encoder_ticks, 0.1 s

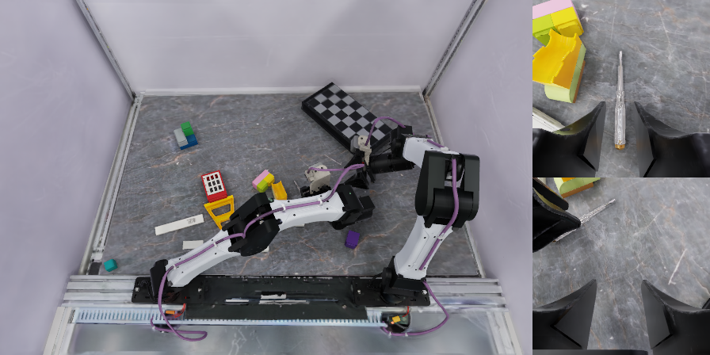R joints -7 109 66 -45 -62 -87, 342 -213 70, 12 87 -48, 99 -14 -2, 53. L joints -70 151 132 -83 -59 -104, 280 -92 44, 76 40 -51, 46 -89 -1, 33. Camera -161 7 953, 49 3 -87, 1 -100 -3
1967,3291,2794,1531,1347,1055,53,1252,3769,3545,1102,1375,865,33

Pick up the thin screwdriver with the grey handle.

1967,3291,2794,1531,1347,1055,54,1251,3773,3511,1145,1376,869,32
